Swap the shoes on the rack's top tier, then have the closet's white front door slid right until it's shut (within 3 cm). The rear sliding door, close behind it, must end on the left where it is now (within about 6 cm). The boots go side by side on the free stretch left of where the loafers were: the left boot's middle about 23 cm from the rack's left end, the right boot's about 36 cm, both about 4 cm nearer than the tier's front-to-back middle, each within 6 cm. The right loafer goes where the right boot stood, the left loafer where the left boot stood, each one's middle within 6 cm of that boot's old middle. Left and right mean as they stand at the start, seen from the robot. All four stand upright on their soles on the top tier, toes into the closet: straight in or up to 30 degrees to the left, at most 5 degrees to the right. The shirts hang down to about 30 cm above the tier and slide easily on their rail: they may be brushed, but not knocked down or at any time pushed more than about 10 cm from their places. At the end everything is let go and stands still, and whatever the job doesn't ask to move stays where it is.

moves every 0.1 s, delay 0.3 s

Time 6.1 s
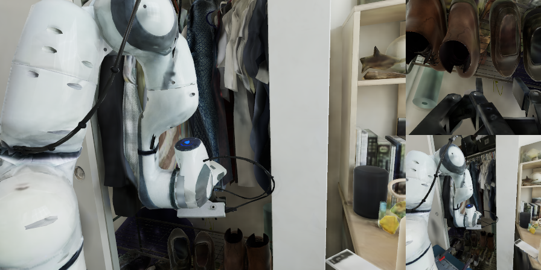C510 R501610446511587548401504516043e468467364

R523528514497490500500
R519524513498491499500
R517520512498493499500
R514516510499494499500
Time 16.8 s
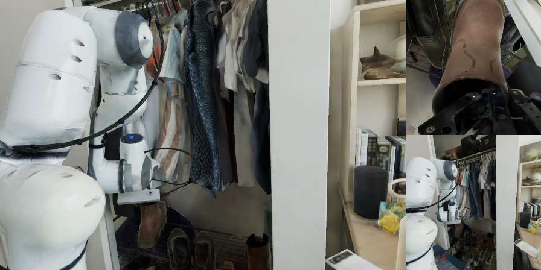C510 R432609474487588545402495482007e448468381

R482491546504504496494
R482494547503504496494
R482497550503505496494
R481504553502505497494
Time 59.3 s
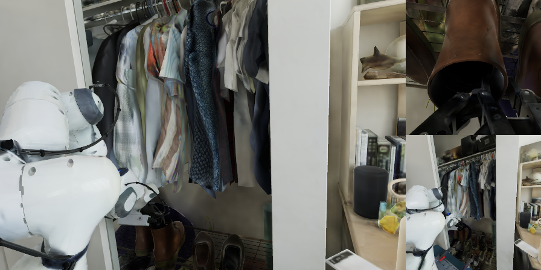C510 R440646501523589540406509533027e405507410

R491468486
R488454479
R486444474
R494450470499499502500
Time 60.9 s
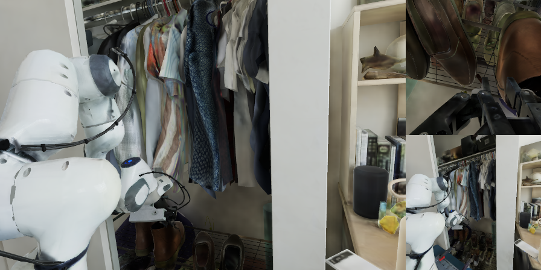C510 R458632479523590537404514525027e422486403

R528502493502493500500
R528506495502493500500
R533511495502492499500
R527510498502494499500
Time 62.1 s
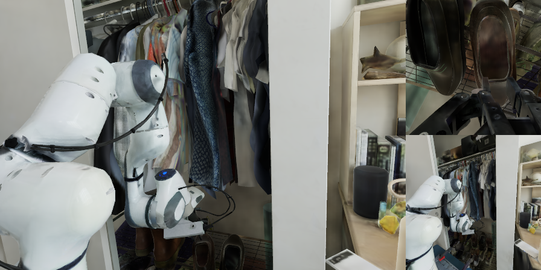C510 R487641466521590537402517514027e451491404

R510504512504495499500
R508503512504495499500
R508503511504496500500
R508503511504496500500
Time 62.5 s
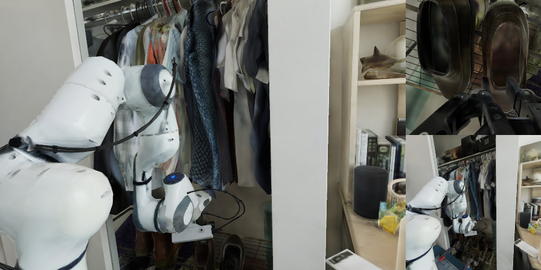C510 R493644464521591537402517512027e457494403

R509502511504496500500
R507501512504496500500
R504500512504496500500
R502499513504496500500
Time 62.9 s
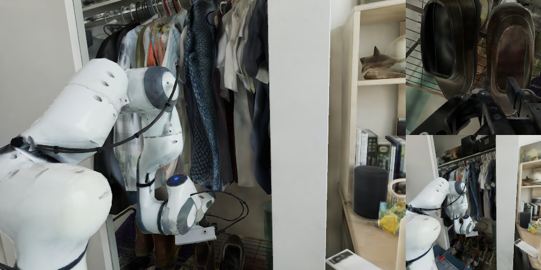C510 R495646464520591537402518511027e459495404

R500498513504496500500
R500498513504496500500
R500498513504497500500
R501499510504498500500
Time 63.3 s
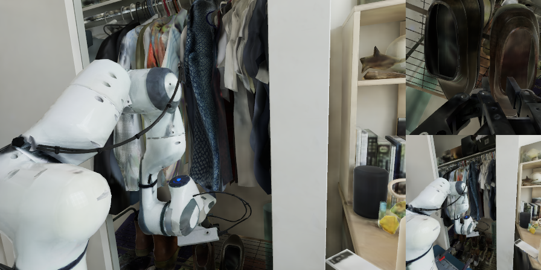C510 R497646463520591537402518511027e461496403

R502500506
R501500503
hold
hold
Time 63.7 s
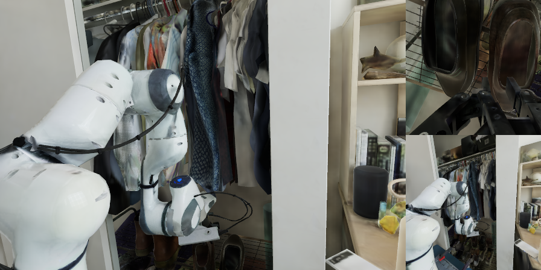C510 R497646466519590540402517509027e462496403

hold
hold
hold
hold
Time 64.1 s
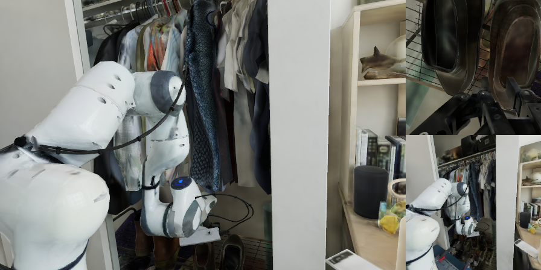C510 R497646467519589542402517509027e463497403

R497511507499499499510
R495523515499499499510
R495533519499499500509
R498539521
R501532516
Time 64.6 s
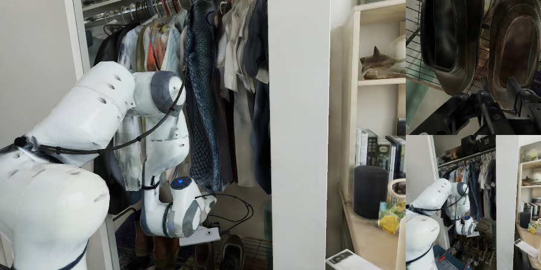C510 R497647467519589542402517508033e463498404

R505529514
R506525513
R506523512
R504518509
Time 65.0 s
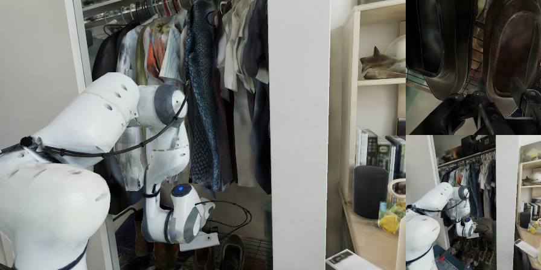C510 R496655472518589542402517506038e463506407

R503516507
R503515506499503500500
R503514506499503500500
R503514505499503500500
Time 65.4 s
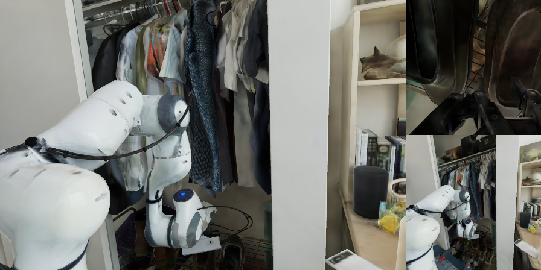C510 R497660475518588543402518505038e464512409

R503514505499503501500
R503514505498503501500
R503512505498503501500
R502509503498503501500
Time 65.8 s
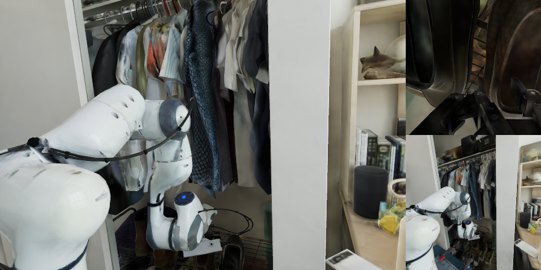C510 R498663476518588543402518505038e464515410

R501507502499503501500
R501505501499503501500
R500505500499503501500
R501504500499503501500
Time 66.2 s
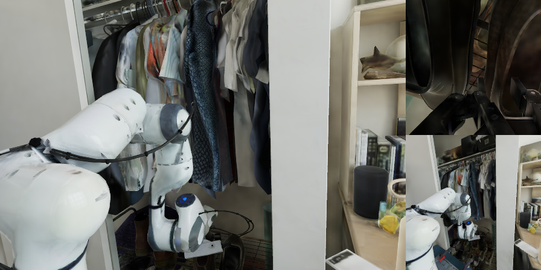C510 R498665477518588543402518505038e465517410

R500504500498503501500
R500502500
hold
hold
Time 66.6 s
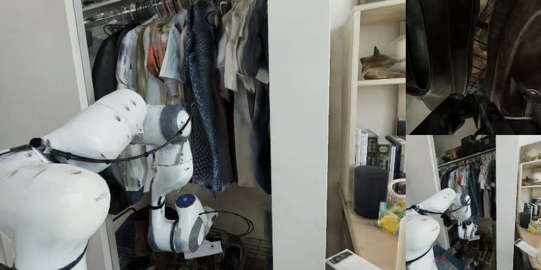C510 R498666478519589543402518506038e465518411

hold
hold
hold
hold
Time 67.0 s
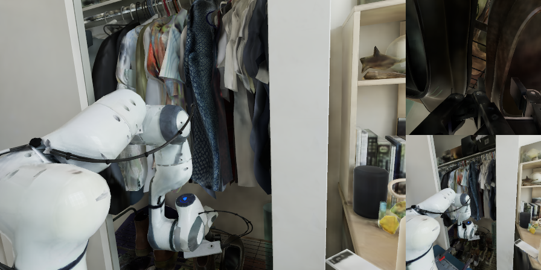C510 R498666478519589541402517507038e464518411

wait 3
R501499499500500499462
R501499499500500499462
R500499499500500500465
R499500499500500500475
R500500499500500500486
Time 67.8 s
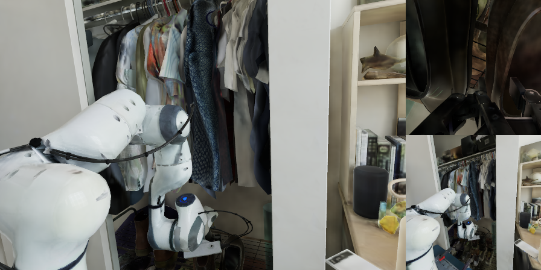C510 R498666478519589541402517507030e464518411

R497501499500500501492
R493501500500499501495
R493501500500499501495
R493501500500499501495
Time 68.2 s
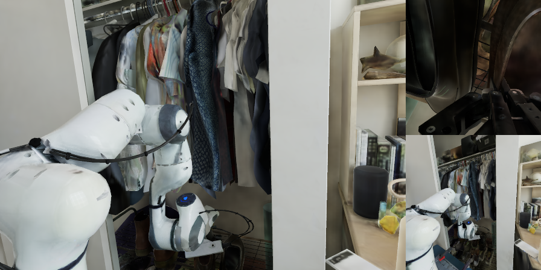C510 R500666478520589541402519508006e464518411

R493501500
R493501500
R494501500
R494501499
R492485501501499496495
R490469503502499491495
R492451495502499490495
R501432488502500490495
R513415476502501492495
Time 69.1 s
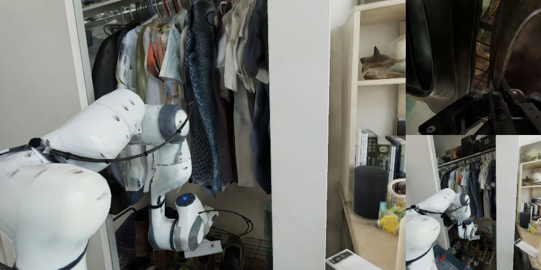C510 R498666478520589541402519507006e462517411

R522426478503502494495
R525421470503502495495
R529425467502503495495
R532425464502504495495
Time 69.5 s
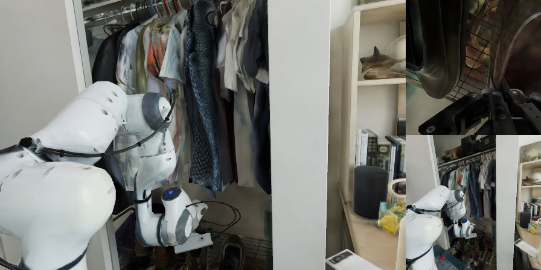C510 R492655475525588541403525505006e452509412

R528439473502503495495
R535450477502505495495
R541460479502506495495
R544468482502507495495
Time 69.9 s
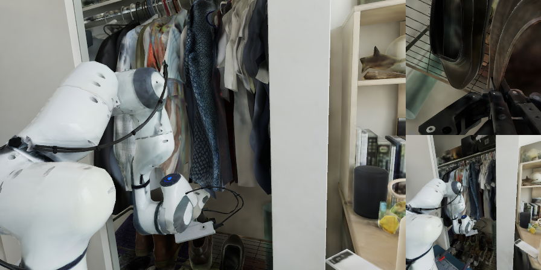C510 R497640466528587540404527508006e451495406

R552472483502509495495
R557474484502511495495
R561475484502512495495
R553476489502510496495
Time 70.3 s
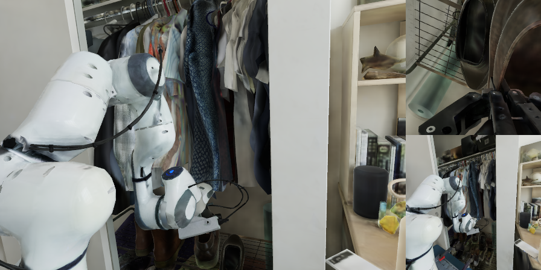C510 R503634460532587539405529512006e452489402

R554477490502511496495
R557477492503512495495
R562476491503513495495
R555478495503511495495
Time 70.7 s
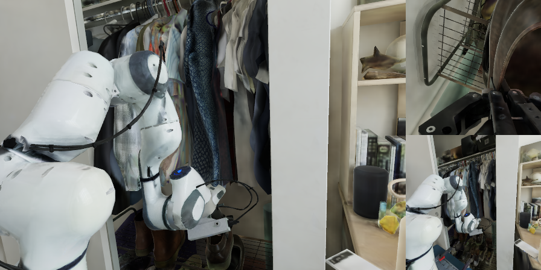C510 R515633453537586534408532521006e454488401

R558481495503511495495
R561483495502511495495
R554485498502509495495
R555494508502508495495
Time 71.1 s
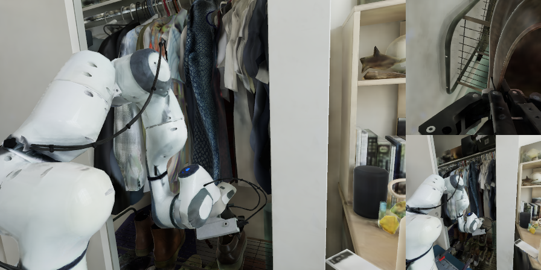C510 R526631448542586530411534529006e456488400

R554502517503508495495
R551511528503506495495
R549518536503505495495
R545518538502503495495
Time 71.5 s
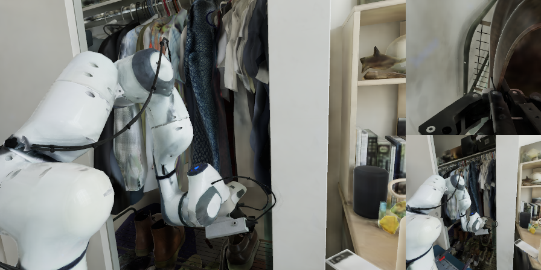C510 R534631445545586526413535535006e458489400

R543520540502503496495
R541521542503502496495
R538519540503502496495
R536521536503502496495
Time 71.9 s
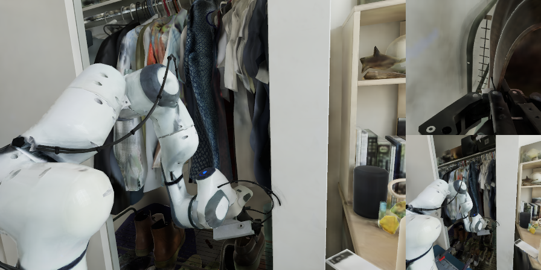C510 R542638452546586523415536538006e460498405

R534524531503502496495
R531527524504502496495
R528527519504501496495
R527518514504501496495
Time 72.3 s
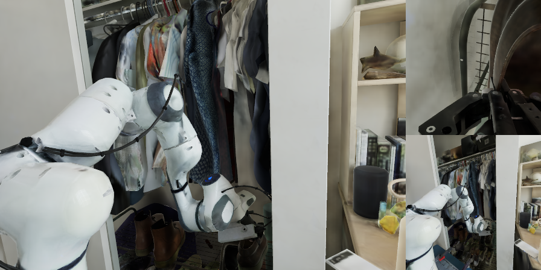C510 R546647460546586522415536538006e462509409

R526513512504501496495
R524509512504501496495
R523508512504501496495
R521506511504500496495
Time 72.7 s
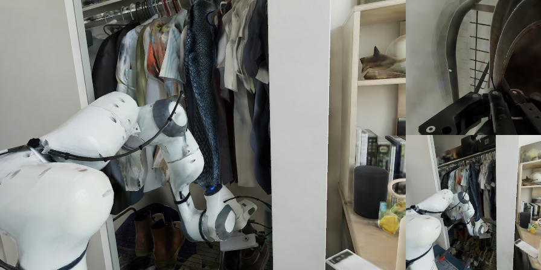C510 R547657462547586521415536539006e463519412

R520504509504500496495
R519501507504500496495
R518500506505500496495
R518499505505500497495
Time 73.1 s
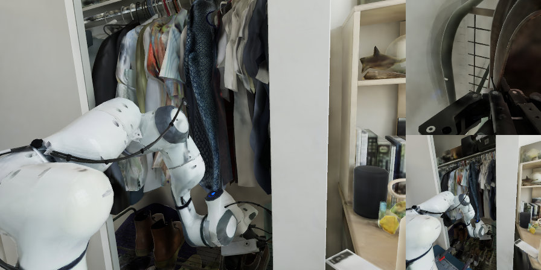C510 R548662461547586521416537539006e463523412

R517499504504500497495
R518497504504500497495
R518495505503499496495
R518494505503499496495
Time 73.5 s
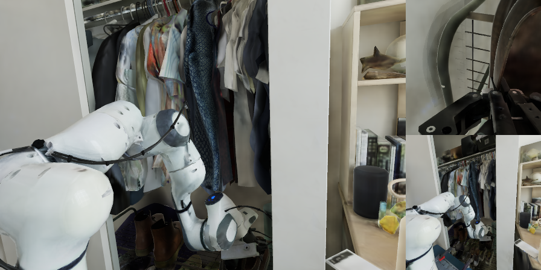C510 R548664461547586521416536540006e464525412

R518494506503499496495
R518494506503499496495
R518494506503499496495
R517494506503499497495
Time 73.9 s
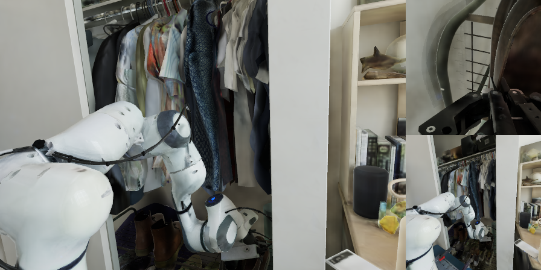C510 R548665460547586522416536540006e464526412

R515494505502500497495
R511494504
R505495503
R501496502
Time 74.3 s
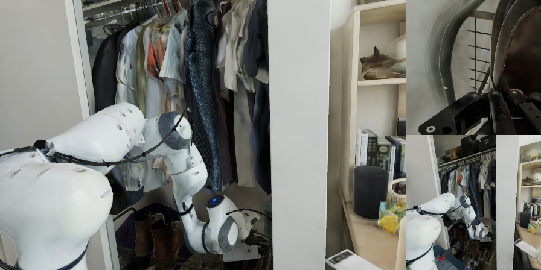C510 R550665461548584523416537540006e465527412

R499498500
R498499499
R498499498
R498499498
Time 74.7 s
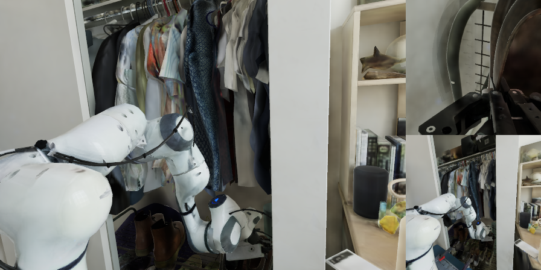C510 R553664462550583524417538541006e466528411

R498499498
R498499498
R498500497
R498500497
R498501497
R498501497
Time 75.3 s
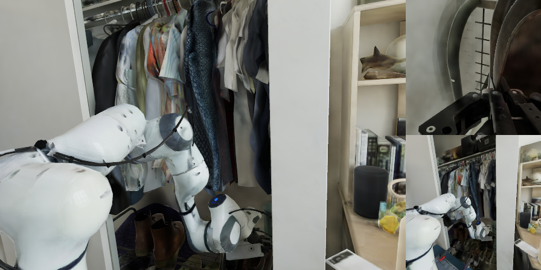C510 R553663462550583524417538541006e466528412

R500501496500500501514
R502501495500500501511
R494485490500500501511
R485469486
R471463478500499506500
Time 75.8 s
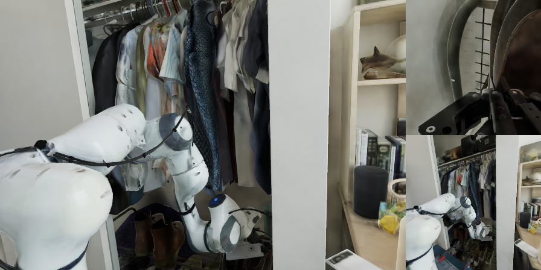C510 R553663462550583524417538541011e465527412

R460460471500498510500
R453466466500496515500
R449471464501495518500
R450474464502494519500
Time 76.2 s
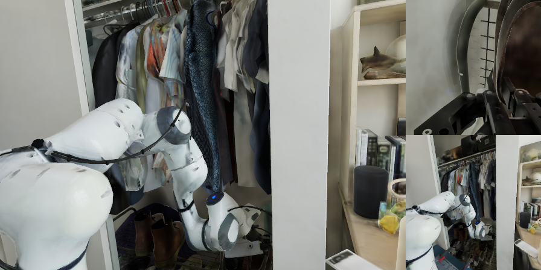C510 R551657459551582526418538542017e465522411

R462479473502495515500
R462479476502494514500
R459480478502494514500
R453480477503493515500
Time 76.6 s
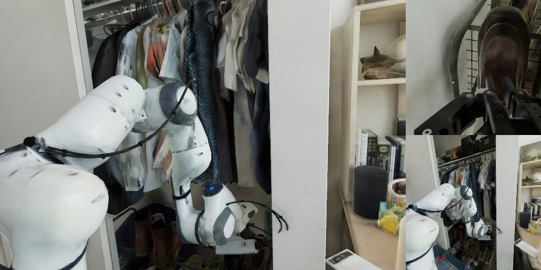C510 R540651450539588527412526540017e472506403

R462482480502494512500
R461482483502493511500
R457483487502491510500
R450484490502489510500
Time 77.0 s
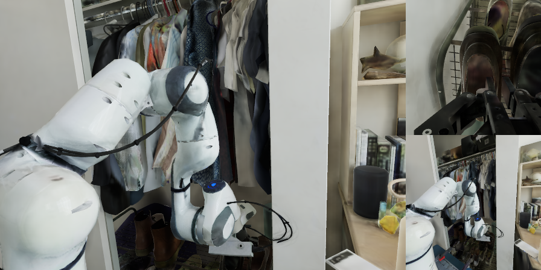C510 R529648443526591531408514537017e479497392

R460486493501491507500
R460487497501490505500
R458489502501489503500
R452490507501487503500
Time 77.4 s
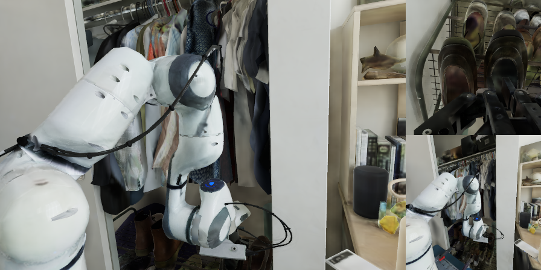C510 R519645440517592534405505532017e483492385

R461491506501489502500
R461492508501488501500
R459492510501487500500
R454493513502486500500
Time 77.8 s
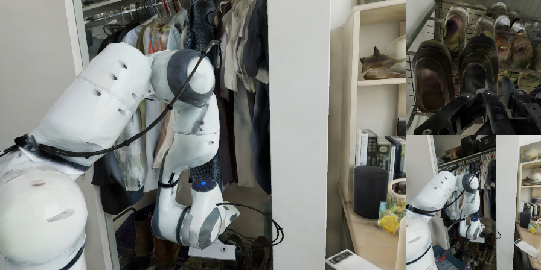C510 R505644439509593536403501522017e482489383

R462493511501489500500
R462494511501488500500
R461494511501488500500
R457494512502487499500
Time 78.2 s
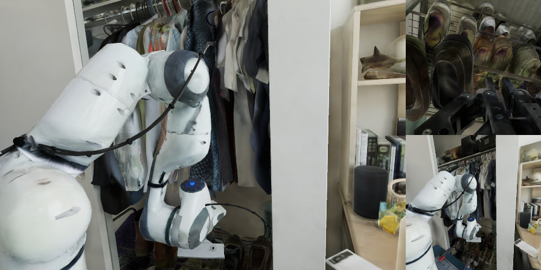C510 R493644442504593537401500512017e479489386

R465494511502489500500
R463495512501489500500e491498505
R462497512501488500500
R458497514502487500500
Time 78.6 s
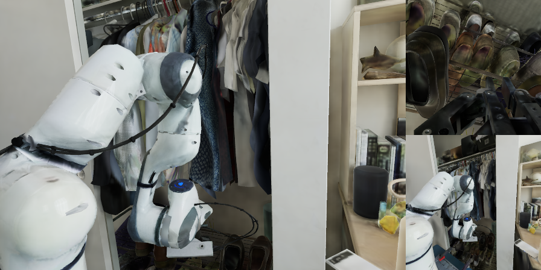C510 R481644444500592539400500501017e475489390

R465498512501489500500
R463499513502489500500
R461500515502488500500
R456501517502486500500
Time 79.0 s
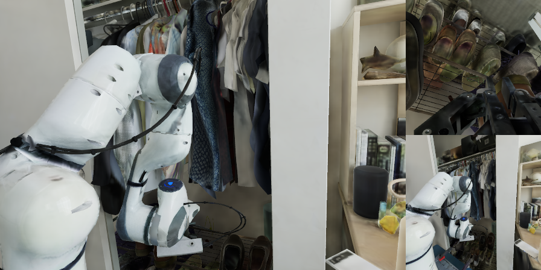C510 R471644447496592539400500491017e472489392

R464502515502489500500
R463503516502488501500
R462504518503487501500e497510509
R458505521503485501500
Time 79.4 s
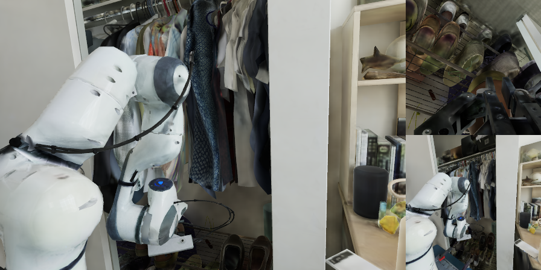C510 R458643450491592539402500478017e467489395

R466505520503488501500
R465506523503487501500
R463507526503486501500
R458508528503483502500
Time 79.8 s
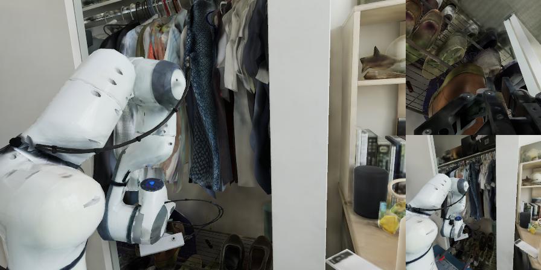C510 R447644453485591539406500466017e464490398

R467507524502487502500
R466508525502485502500
R464509526502483502500
R461509527502482502500
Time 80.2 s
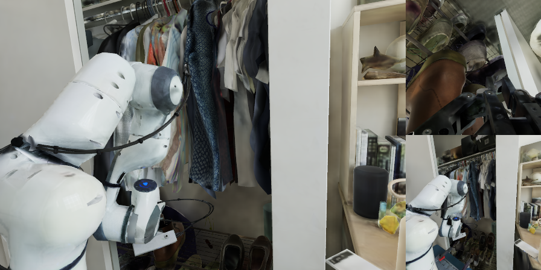C510 R436645457480590539411500454017e462492401

R457509530502481502500
R456510531503479502500
R460510530503481502500e512524508
R461510531503480503500
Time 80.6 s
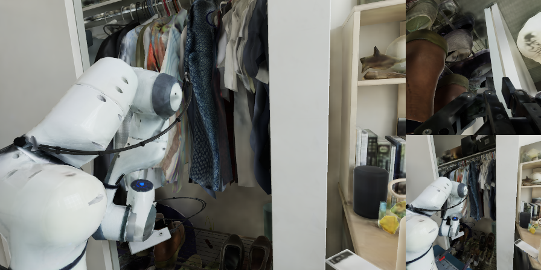C510 R427646461474589537418500443017e461495403

R464510531503481503500
R469509531503483503500
R479507527503487503500
R483506524502489503500
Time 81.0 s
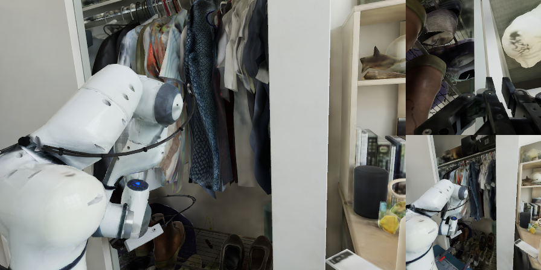C510 R414648466466588533430500429017e461499405

R485505522502490502500
R487503521502491502500
R488502520502492502500
R490502518502493502500
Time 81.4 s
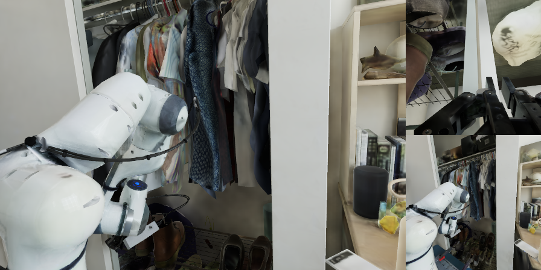C510 R405650471460587528441499419017e464505407

R492502517502494502500
R494501517502494501500
R494501517502494501500
R495500517502495501500
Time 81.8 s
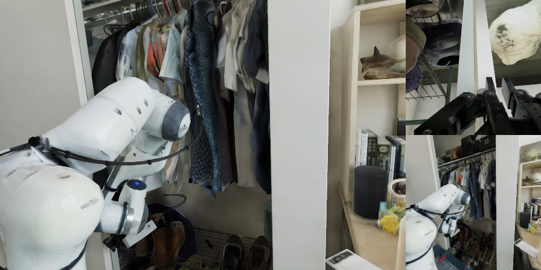C510 R401651473457586526447499415017e466508407

R497500515502496501500
R500500514502497501500
R502499512
R503499512
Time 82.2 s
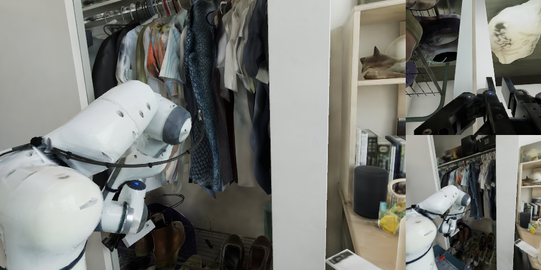C510 R398651475455586525450499413017e466510408

R503498511
R503498511
R503498510
R502500507
